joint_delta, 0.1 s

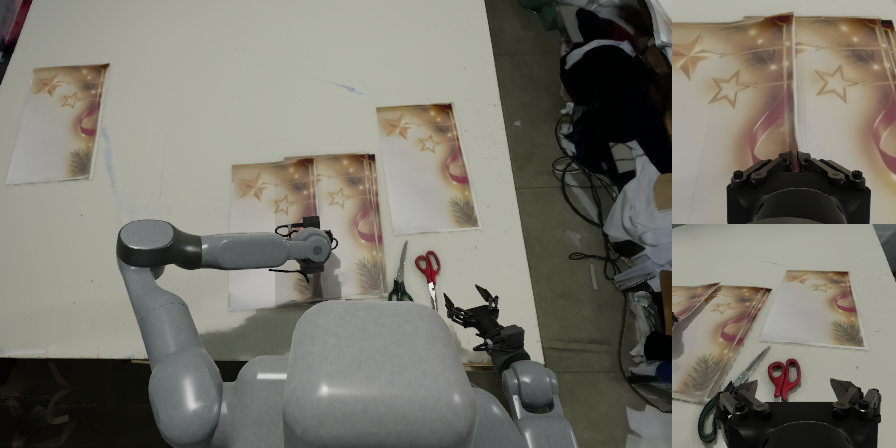R joints 43 -61 -107 137 42 -19 -17, 290 -328 146, 77 23 -59, 27 -96 -3, 89. L joints -16 -59 79 -104 -131 -4 -68, 484 56 47, 49 1 -87, 9 -100 3, 9. Camera 32 -2 1233, 38 0 -93, 1 -100 0

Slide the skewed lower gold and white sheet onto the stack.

L499441497538480485488491
